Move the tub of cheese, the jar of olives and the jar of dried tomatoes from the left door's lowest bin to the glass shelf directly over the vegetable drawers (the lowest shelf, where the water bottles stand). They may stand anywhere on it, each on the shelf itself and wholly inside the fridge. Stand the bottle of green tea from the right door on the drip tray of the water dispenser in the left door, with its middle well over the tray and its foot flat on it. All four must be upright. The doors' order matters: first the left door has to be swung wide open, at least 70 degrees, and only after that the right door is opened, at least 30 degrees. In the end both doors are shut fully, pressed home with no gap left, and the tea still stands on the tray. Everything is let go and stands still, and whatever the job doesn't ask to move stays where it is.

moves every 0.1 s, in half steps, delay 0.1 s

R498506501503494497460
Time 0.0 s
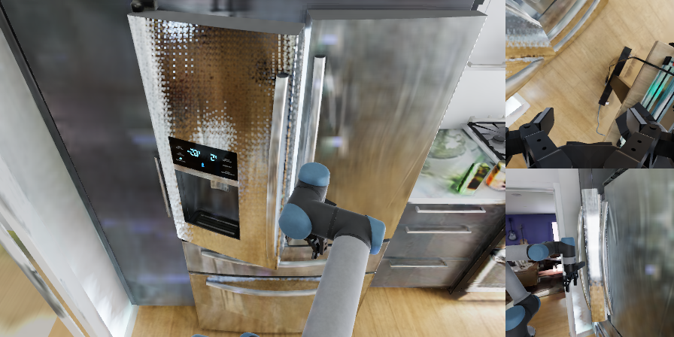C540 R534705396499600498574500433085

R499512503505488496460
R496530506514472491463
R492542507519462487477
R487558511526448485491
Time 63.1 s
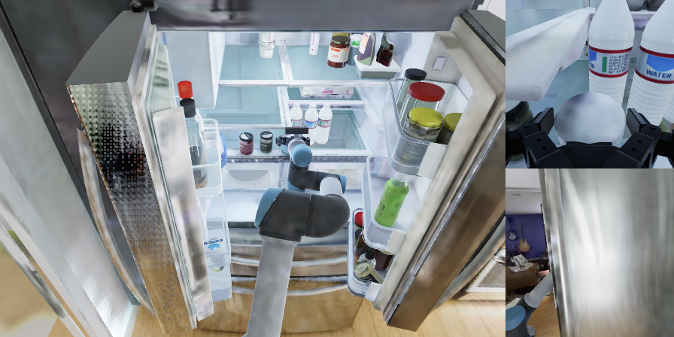C540 R541708553497535594600500503085

hold
hold
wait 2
R499498485
R501496472
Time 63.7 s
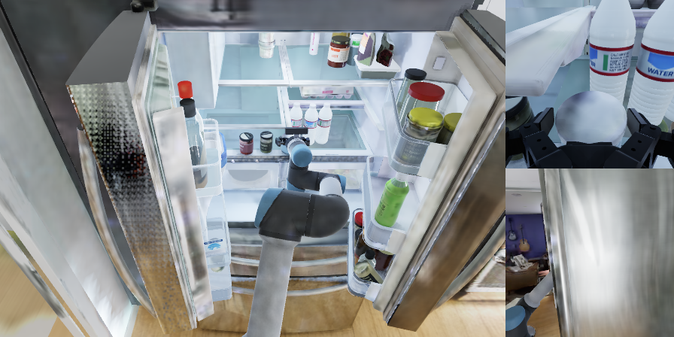C540 R541709552497535593600500503085

R502490438
R505484416
R500484394502502499460
R497488391499504498460
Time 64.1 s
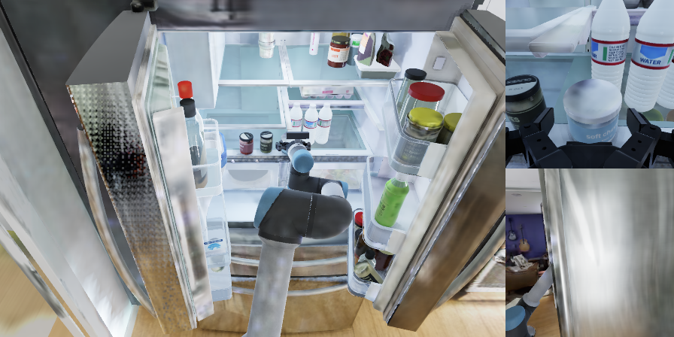C540 R540708541497536593600501503084

R484498372499506498463
R479502357497508499477
R471506347497510499491
R471506347496512499500
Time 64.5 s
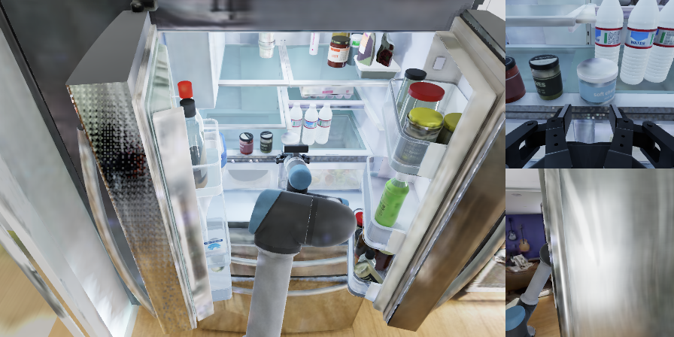C540 R537708517501537593600500499045

R467508348496512499500
R467508348497510499500
R467508348497510499500
R466508347497510499500
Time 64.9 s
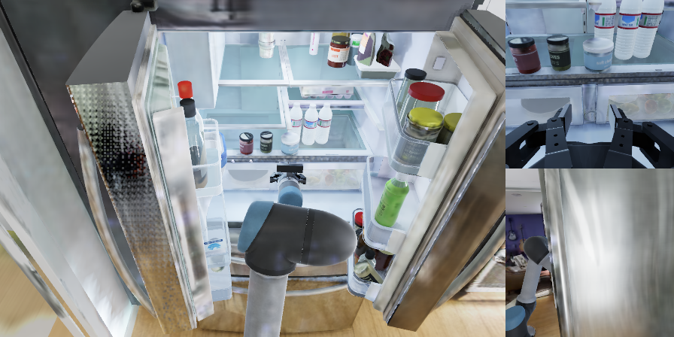C540 R531710489508539592600499492045

R466510347496510499500
R466510347496510499500
R467510348496510499500
R467510348497510499500
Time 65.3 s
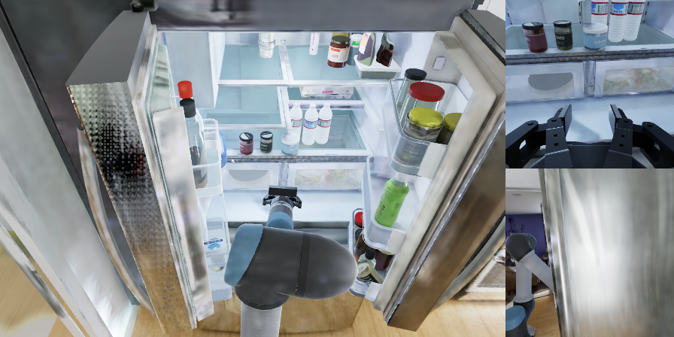C540 R525713461514542590599499485045

R466510347497510499500
R466508347497510499500
R468506346498508501500
R469504348500508500500
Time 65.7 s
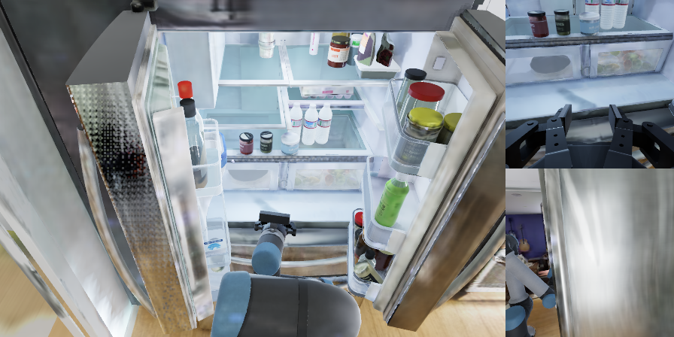C540 R519715433520544588598498479045

R465504347502508499500
R457502350502506499500
R439506358
R421508369
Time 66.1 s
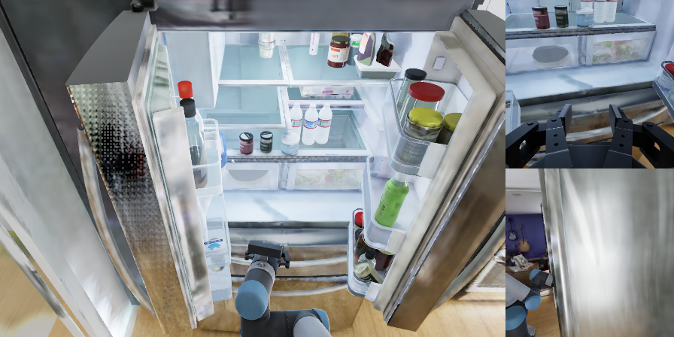C540 R511715405524543587597498475045

R398516383501496502500
R387518393501492502500
R378520402499490503500
R377518407499490503500
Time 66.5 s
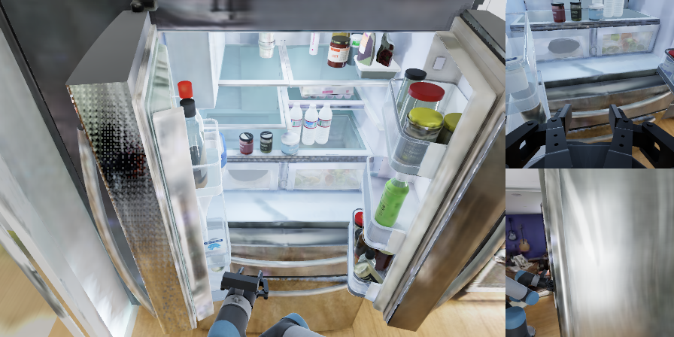C540 R493718383521543588597499478045

R375516407499492503500
R375516407501492502500
R368512418501492502500
R362508431501492502500
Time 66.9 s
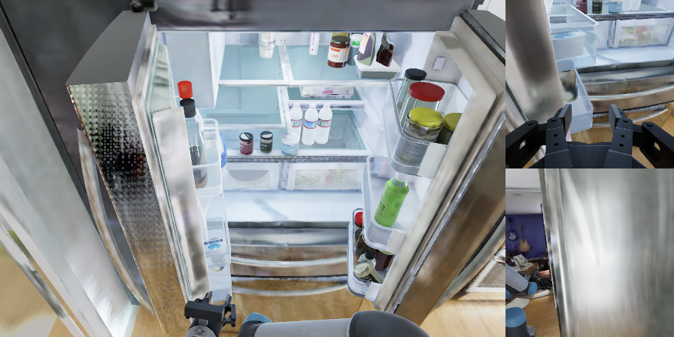C540 R470721366515544588599500483045

R352498458500494500500
R347490474502494499500
R347482498
R349478510504496499500
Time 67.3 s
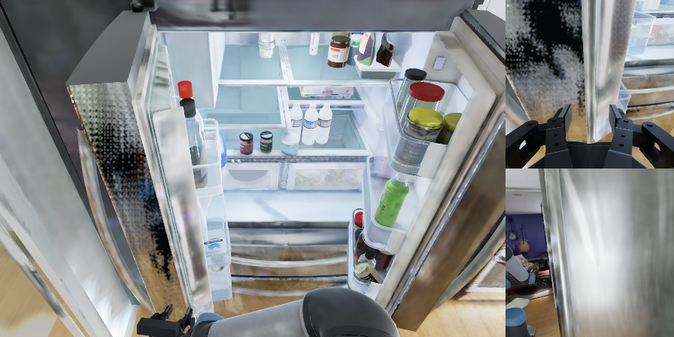C540 R443720359511544589599500487045

R367478518
R383482517
R415484525502502499500
R434484535502506499500
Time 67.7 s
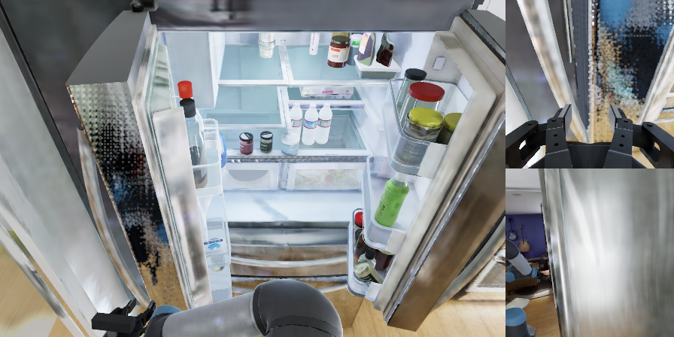C540 R417716362511542590599500488045

R462482549500512500500
R475482557498516501500
R490486550498514501500
R493492536498510501500
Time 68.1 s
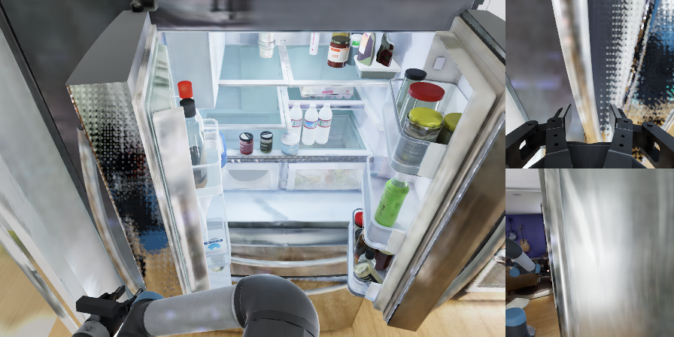C540 R411713370517542589598500481045

R498498518
R499502509
R499502503
R501502502
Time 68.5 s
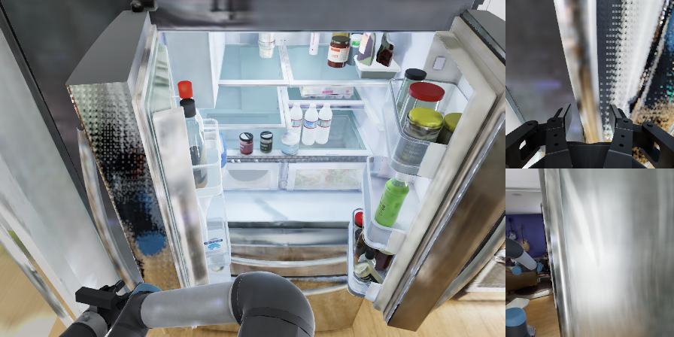C540 R411712373519543588598501479045

hold
hold
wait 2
R503502501499500498490
R506502500499500498490
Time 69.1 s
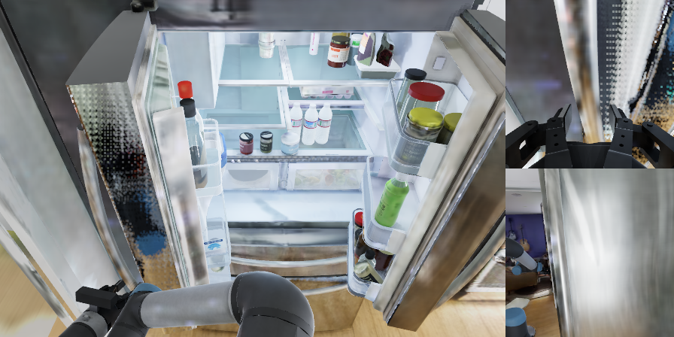C540 R411712373519543588598500478044

R510502499500500500492
R512500498
R518502496
R522502497
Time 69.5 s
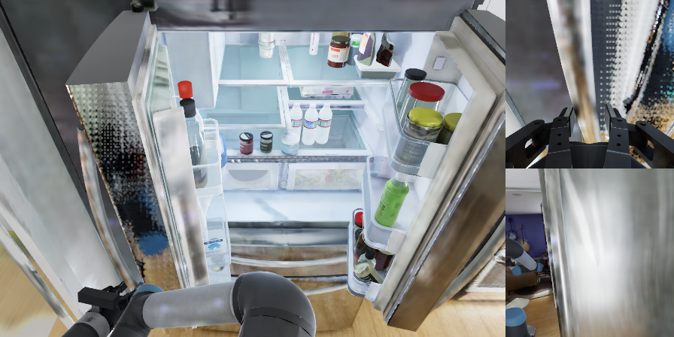C540 R412713373520543588598500478035

R533506497500498500500
R542508498498496501500
R558512497
R569510497
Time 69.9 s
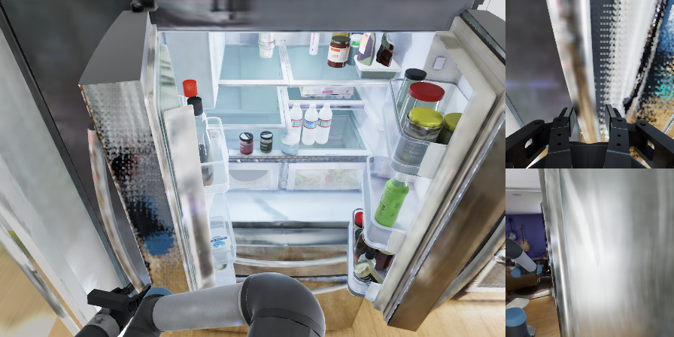C540 R418715372518544588598500480035

R584510499
R594510502498500501500
R606512508
R614512512
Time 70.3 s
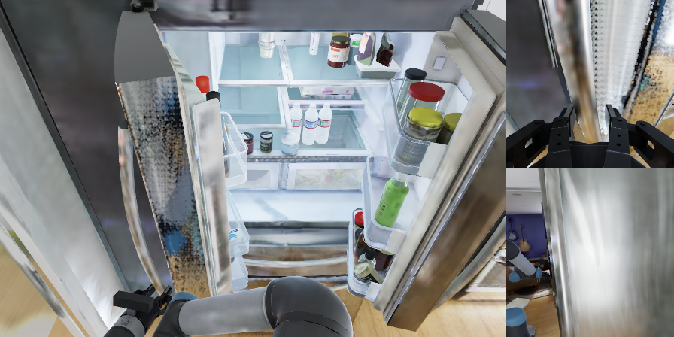C540 R433717372518544588598500480035

R618508519497498499500
R617504519496498499500
R615500526
R613500529496498501500
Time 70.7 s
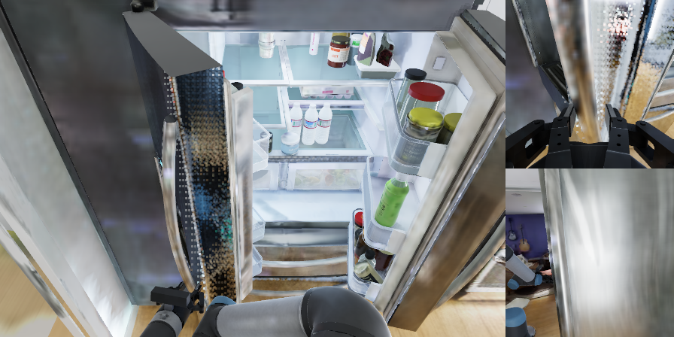C540 R454719376517546587598500481035

R607504535494498502505
R602508537492500503505
R595516542490502501500
R590522545488502502500
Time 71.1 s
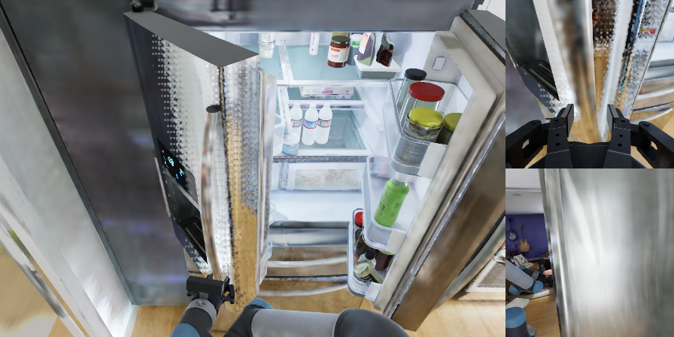C540 R476720383516551585598500481040

R582526548486502503500
R576524548488502502500
R572518549488498502500
R568512551490496501500
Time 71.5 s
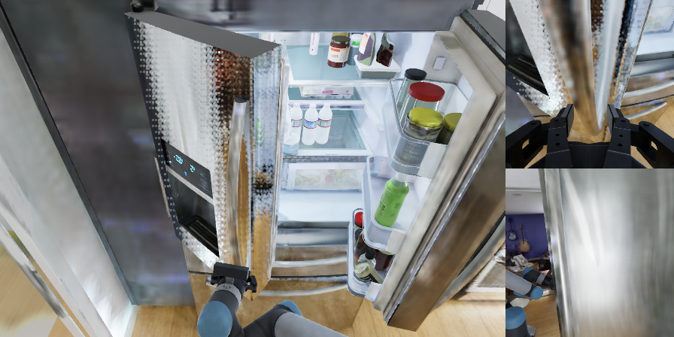C540 R488724391516557580598500480040

R567506553490492501500
R562504553492490501500
R561500555494484500500
R557500556496480499500
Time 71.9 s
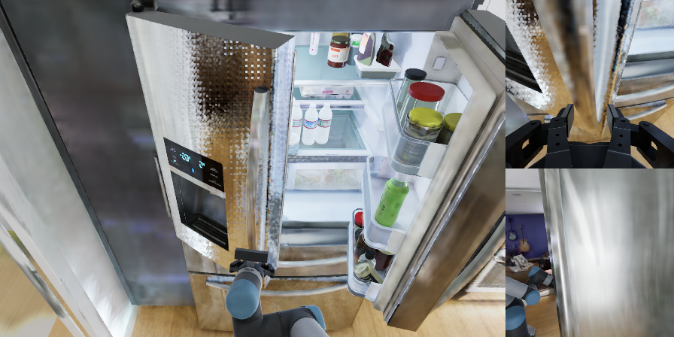C540 R501726403510563577599500487040

R556498559497478499500
R552496558500478500500
R547492556500480500500
R542490553502482499500
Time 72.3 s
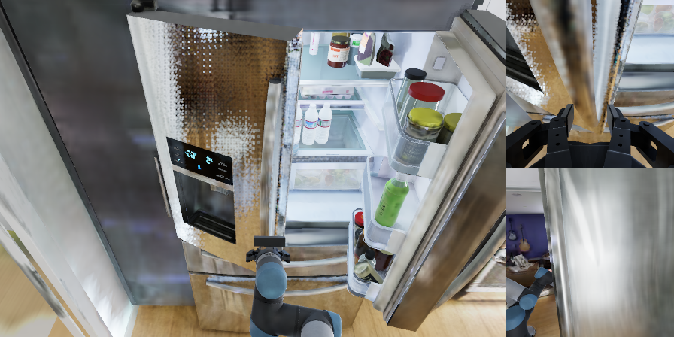C540 R510725412500563577600500500040

R536490551500484500500
R533492548502484499500
R529492543500486500500
R526494540502488499500
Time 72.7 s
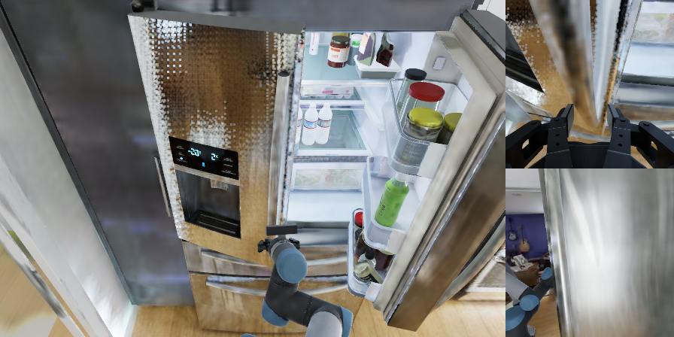C540 R516724422491563577599501511040

R523496536499490498500
R521496535501490497500
R520494533501492497500
R520494533502492499500
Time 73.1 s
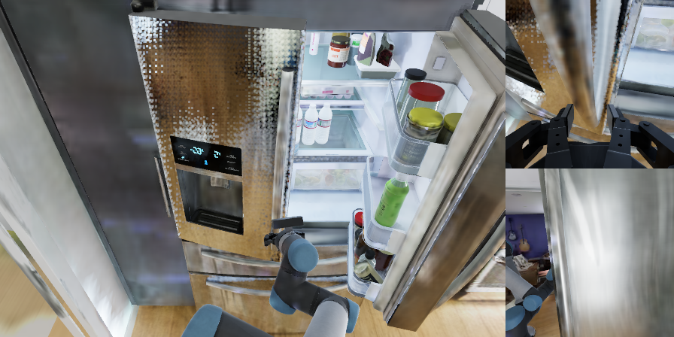C540 R520724428486563576598500518040

R518494534502492499500
R518494534502492499500
R517494532502492499500
R517494530502492499500
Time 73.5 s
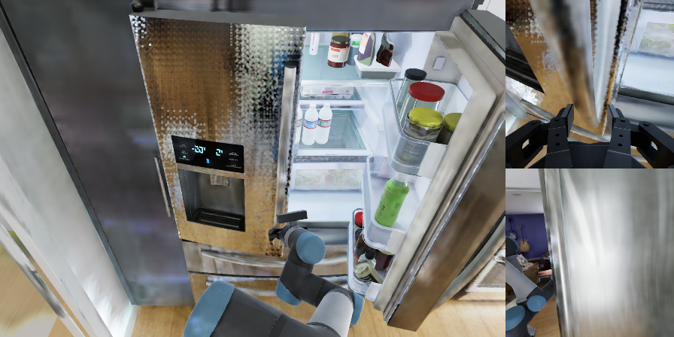C540 R522724434482563575597501523040

R515494526501494497500
R513494525501494497500
R512496521
R509496520500494500500
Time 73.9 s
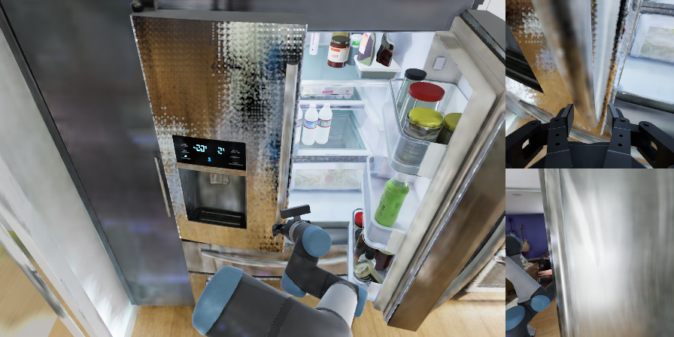C540 R525724438479563575596500527040

R508496516
R506496517500494500500
R505498513
R504498511
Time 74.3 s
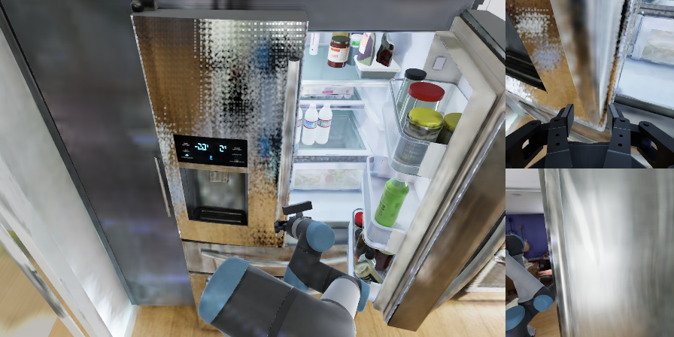C540 R526723441476563574595500530040

R502498506
hold
hold
hold
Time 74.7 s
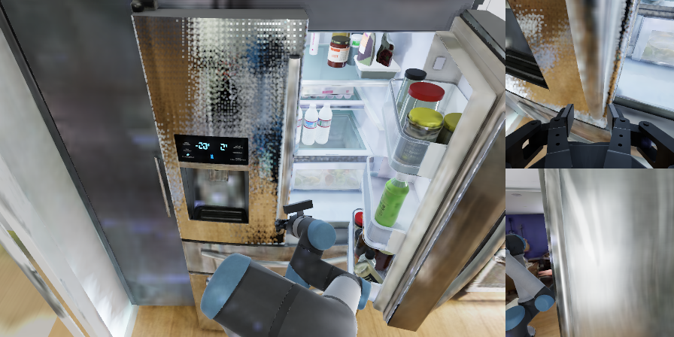C540 R526723442476563574595500531040

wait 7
R506492498502504499540
R509482495503508501540
R523460488504520501540
R532444483507530502531
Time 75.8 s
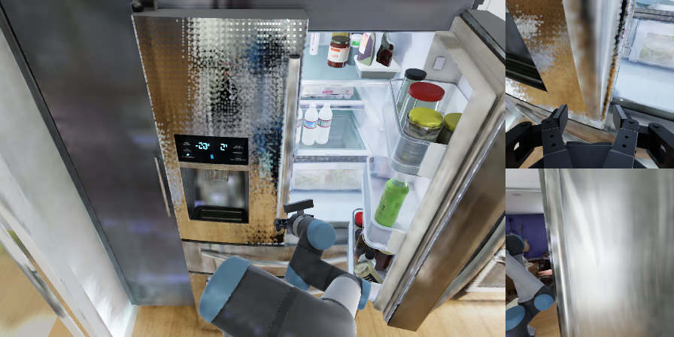C540 R527721442479562575596500527060

R550418474511546501519
R561404468511554502508
R576388461515564499500
R581384459515566499500
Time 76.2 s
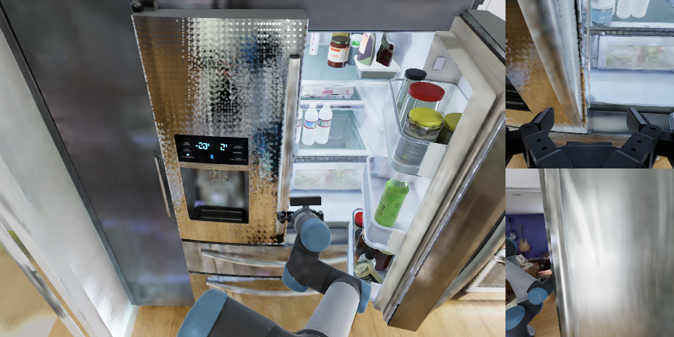C540 R539703437506556583600500493085

R587384457516568497500
R591386458515568495500
R594394459514566493500
R592398460514564493500
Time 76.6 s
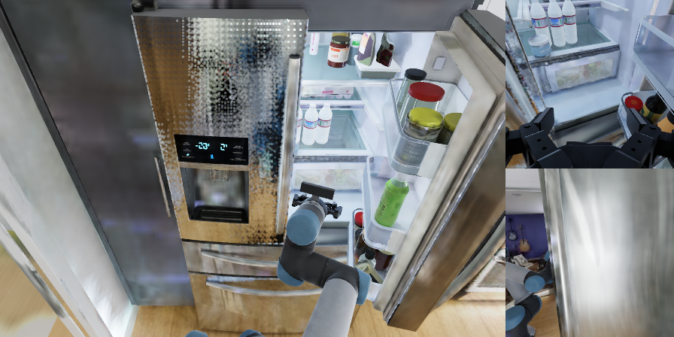C540 R553684430539548579590499456085

R588416455512558492500
R586428449510556492500
R584452442506546494500
R580466439506540494500
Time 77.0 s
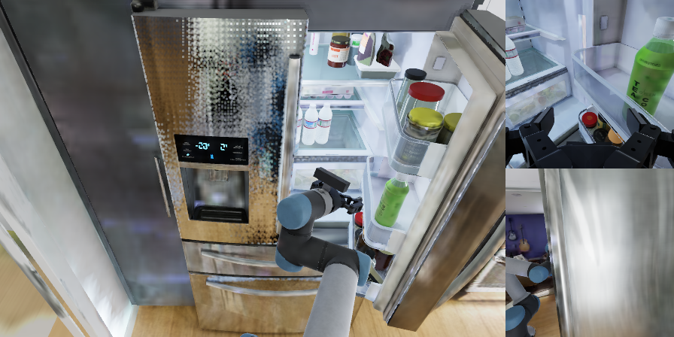C540 R570668421568539562567500426085

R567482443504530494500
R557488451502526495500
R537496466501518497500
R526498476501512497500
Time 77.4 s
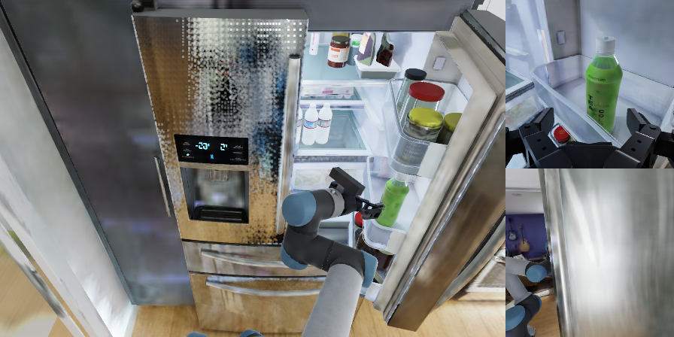C540 R582663411581535547551500414085

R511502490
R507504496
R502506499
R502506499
